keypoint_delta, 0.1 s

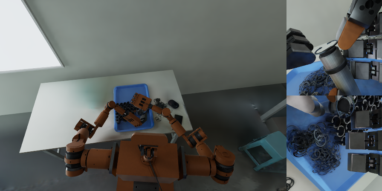R -51 1266 712, 12 99 11, 18 9 -98, 34, tips -132 -55 130, -138 -98 127, -109 -120 126, -87 -145 113. L -50 1333 710, 24 11 97, 96 -20 -21, 25, tips -135 63 126, -130 103 123, -96 118 121, -72 141 109. Camera 1399, 0 83 56, 100 0 0

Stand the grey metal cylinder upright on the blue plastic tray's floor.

R500502500500500494498499503t500500500i500500500m500500500r500500500 L500500500495501501504499499t500500500i500500500m500500500r500500500
